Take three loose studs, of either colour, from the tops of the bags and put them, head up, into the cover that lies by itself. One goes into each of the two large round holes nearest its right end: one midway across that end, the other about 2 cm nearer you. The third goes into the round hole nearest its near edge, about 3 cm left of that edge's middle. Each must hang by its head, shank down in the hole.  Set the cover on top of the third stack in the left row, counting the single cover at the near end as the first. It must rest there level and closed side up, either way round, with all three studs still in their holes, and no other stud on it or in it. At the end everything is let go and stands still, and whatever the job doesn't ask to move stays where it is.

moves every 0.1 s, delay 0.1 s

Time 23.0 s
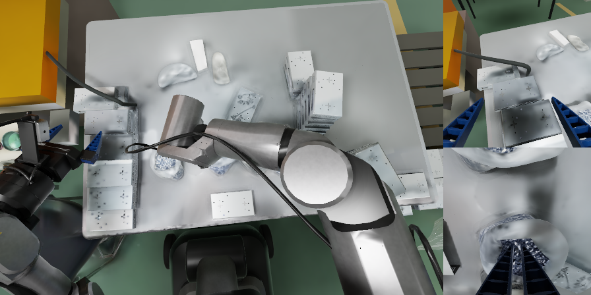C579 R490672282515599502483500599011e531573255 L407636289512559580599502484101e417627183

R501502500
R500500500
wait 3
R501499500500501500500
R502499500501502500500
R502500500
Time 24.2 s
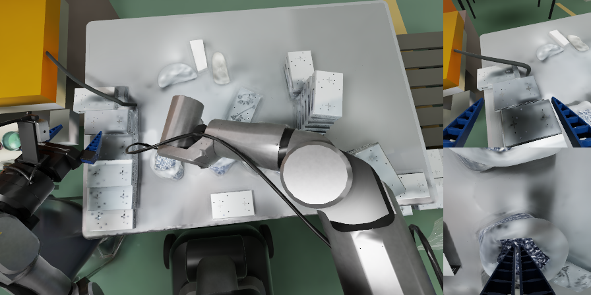C579 R490672282516599503485500599004e532573255 L407636289512559580599502484101e417627183

hold
hold
R501494500499500503497
R500486500499500506497
R498483501499500510497
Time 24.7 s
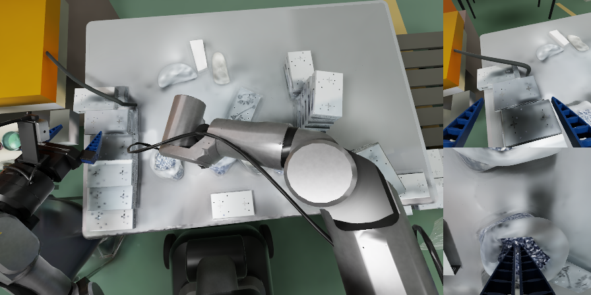C579 R491670281512599502485500599004e535571256 L407636289512559580599502484101e417627183

R495483501498499512497
R496487501498500513497
R495491501498499513497
R497494500497499513497
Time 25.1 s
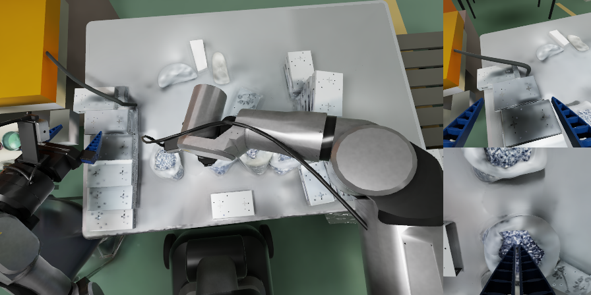C579 R489665282494600499483500599004e547568259 L407636289512559580599502484101e417627183

R496495500497500514497
R497496501498500513497
R496497500497499513497
R496498500497499513497
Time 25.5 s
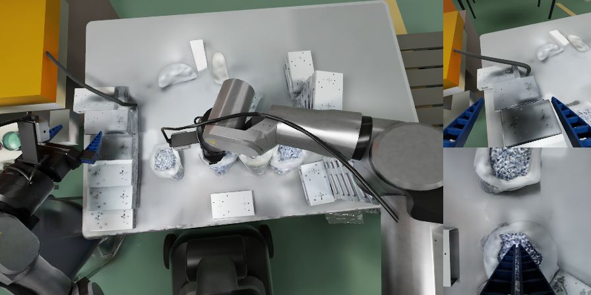C579 R487664282475597495481500598004e558570258 L407636289512559580599502484101e417627183

R496499501497500513497
R496499500497499513497
R496499500497499514497e521520492
R497500502497500513497e519522491
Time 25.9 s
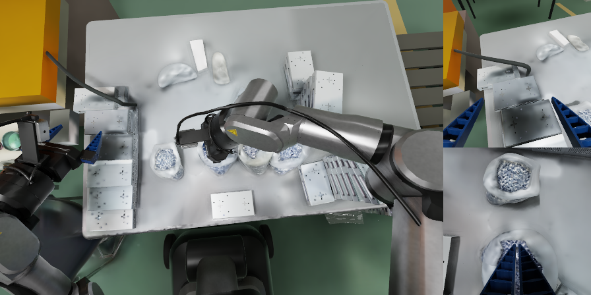C579 R485663282457590491478499598004e566576256 L407636289512559580599502484101e417627183

R497501502496501513497
R496501502497500513497
R497502502497500513497
R497502501496500513497
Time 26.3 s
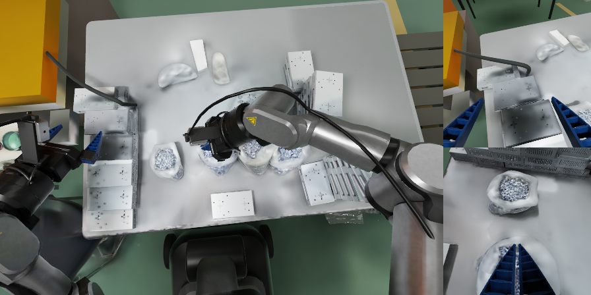C579 R483664282441580486476499597004e572584252 L407636289512559580599502484101e417627183

R498502501496501513497
R498502499496501513497
R499502498496500513497
R500501497496500513497
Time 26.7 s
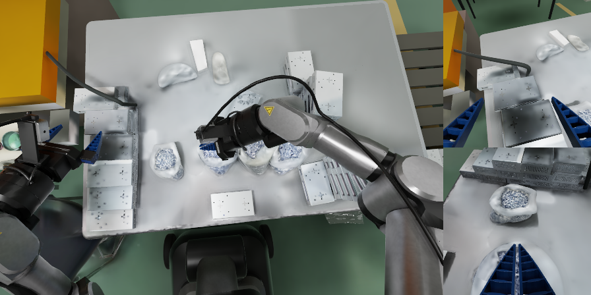C579 R483664282427566482476499597004e574593248 L407636289512559580599502484101e417627183

R500501497496501513497
R502501495496502512497
R504500493496502512497
R509499488496503513497
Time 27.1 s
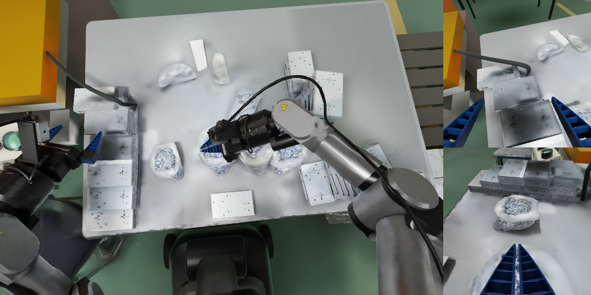C579 R483664279416551480476499597004e576600242 L407636289512559580599502484101e417627183

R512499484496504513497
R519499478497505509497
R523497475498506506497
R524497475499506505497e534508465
